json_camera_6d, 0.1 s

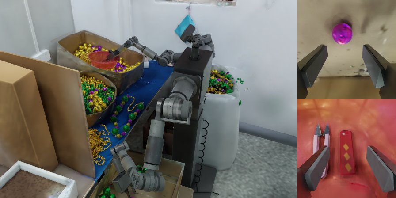R -351 -353 2420, -65 32 69, 51 -48 71, 44. L -98 571 1646, 34 89 29, 53 -44 73, 41. Camera 1258, 0 -83 -56
{"right": {"position": [-0.351, -0.353, 2.420], "rotation": [-0.559, -0.815, -0.153, 0.512, -0.484, 0.709], "gripper": 0.044}, "left": {"position": [-0.098, 0.571, 1.646], "rotation": [-0.780, 0.094, 0.619, 0.525, -0.439, 0.729], "gripper": 0.041}}

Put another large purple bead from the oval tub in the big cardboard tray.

{"right": {"position": [-0.344, -0.368, 2.404], "rotation": [-0.559, -0.815, -0.152, 0.514, -0.485, 0.707], "gripper": 0.043}, "left": {"position": [-0.106, 0.518, 1.621], "rotation": [-0.756, 0.150, 0.637, 0.529, -0.434, 0.730], "gripper": 0.040}}
